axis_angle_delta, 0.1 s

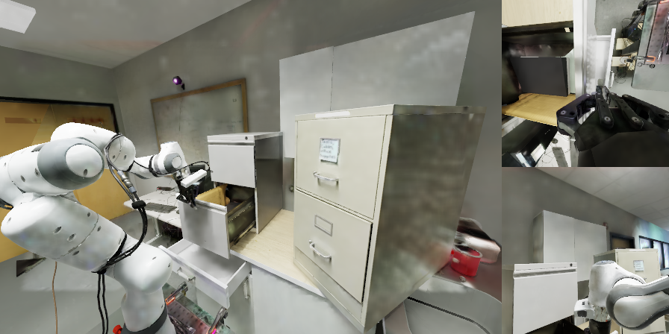R 374 197 339, 20 -6 -98, -98 0 -20, 10. Camera -176 -552 734, 81 54 -23, 54 -84 -5

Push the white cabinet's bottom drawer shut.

position: -0.2 0.1 -2.8; rotation: 0.27 -0.29 0.92 5.0; gripper: 0.0
